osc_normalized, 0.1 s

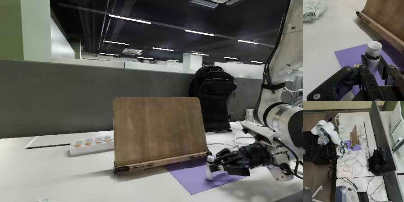R 392 -82 48, 36 88 -30, 93 -38 1, 23. Camera 40 293 311, 92 -38 -11, -38 -92 4

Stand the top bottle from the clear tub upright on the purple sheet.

[0.000, 0.000, 0.000, 0.000, 0.000, 0.000, 1.00]
